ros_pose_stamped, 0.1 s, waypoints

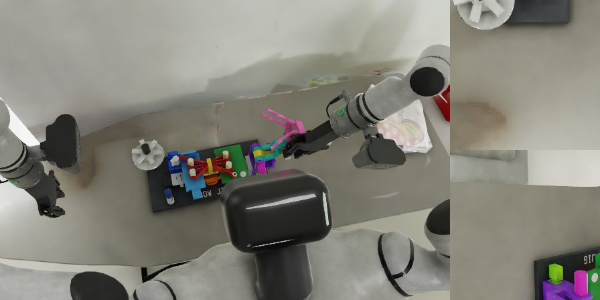R 295 -139 132, 13 49 -86, -2 87 49, 24. L 278 363 132, 0 0 -100, -100 -2 0, 32. Camera -61 85 870, 47 -9 -88, -20 -98 0
right_pose: {position: {x: 0.2946, y: -0.1387, z: 0.1321}, orientation: {x: 0.009, y: 0.965, z: 0.255, w: 0.066}}
right_gripper: {position: 0.0240}
left_pose: {position: {x: 0.2781, y: 0.3632, z: 0.1316}, orientation: {x: 0.714, y: -0.700, z: -0.002, w: 0.000}}
left_gripper: {position: 0.0321}

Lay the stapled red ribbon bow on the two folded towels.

right_pose: {position: {x: 0.2924, y: -0.1489, z: 0.1479}, orientation: {x: 0.010, y: 0.965, z: 0.254, w: 0.066}}
left_pose: {position: {x: 0.2783, y: 0.3624, z: 0.1318}, orientation: {x: 0.714, y: -0.700, z: -0.001, w: 0.001}}
left_gripper: {position: 0.0319}
